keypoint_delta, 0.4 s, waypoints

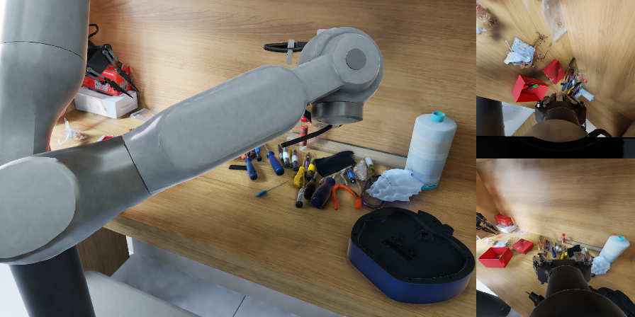R 125 332 702, 2 58 82, 100 2 -4, 89. L -246 359 902, 73 67 -15, 66 -62 43, 20. Camera 541, 0 51 86, 100 0 0

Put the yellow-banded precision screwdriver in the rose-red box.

L407536529500502528513486490
